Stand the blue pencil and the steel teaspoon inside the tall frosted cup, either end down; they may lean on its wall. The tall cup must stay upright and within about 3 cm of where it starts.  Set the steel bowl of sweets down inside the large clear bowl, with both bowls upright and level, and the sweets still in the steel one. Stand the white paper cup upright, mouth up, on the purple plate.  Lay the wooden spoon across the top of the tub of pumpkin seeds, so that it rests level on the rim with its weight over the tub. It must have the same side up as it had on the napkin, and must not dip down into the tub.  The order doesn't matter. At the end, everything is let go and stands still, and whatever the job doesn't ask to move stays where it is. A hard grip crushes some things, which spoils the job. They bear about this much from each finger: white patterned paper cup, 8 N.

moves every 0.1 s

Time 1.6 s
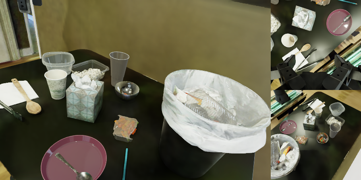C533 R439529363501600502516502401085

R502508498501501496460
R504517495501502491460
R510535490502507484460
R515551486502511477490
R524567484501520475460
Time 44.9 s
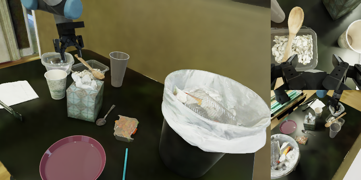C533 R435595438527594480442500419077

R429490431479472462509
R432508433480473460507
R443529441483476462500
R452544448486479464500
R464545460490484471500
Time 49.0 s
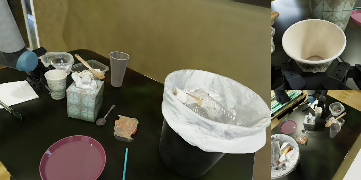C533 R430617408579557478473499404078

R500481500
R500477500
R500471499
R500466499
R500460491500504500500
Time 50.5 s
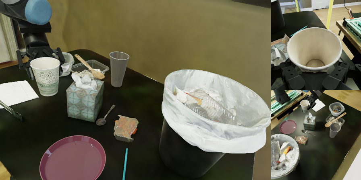C533 R438582371544557431416500446078

R558477419500549500500
R561493421500548500500
R562507421500547500500
R559525423500545500500
R555540425500544500500
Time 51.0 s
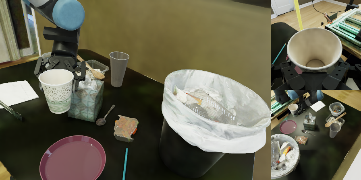C533 R455579350510557419401500488078

R549550429500541500500
R545556432500539500500
R536559443500532500500
R529560454500525500500
R519557469500517500500
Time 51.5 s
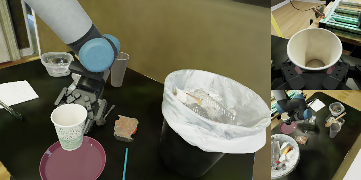C533 R469596329476557422404500530078

R511553481500510500500
R505544490500506500500
R502535495
R501528498
R500523499
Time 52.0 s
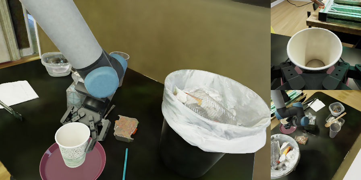C533 R471609326471557424407500536078

R499516499
R499511499
R499507499
R499504499
R499503499
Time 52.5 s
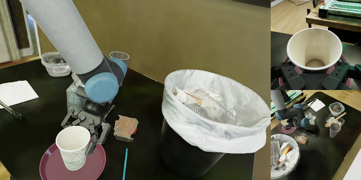C533 R472612326470557424407500536078

R499502499
R499501499
hold
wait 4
R500500500500500500507
R500499500500500500507
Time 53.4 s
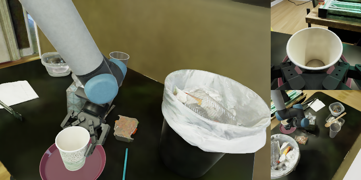C533 R471612325470557424407500536078

R500499500500500500507
R500499500500500500507
R504497509
R507494518
R513483534
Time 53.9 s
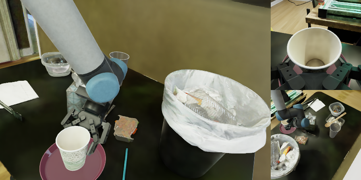C533 R472611327470557424407500537085

R518473547
R520456549
R521442548
R530446545503499498460
R540453542505499497460
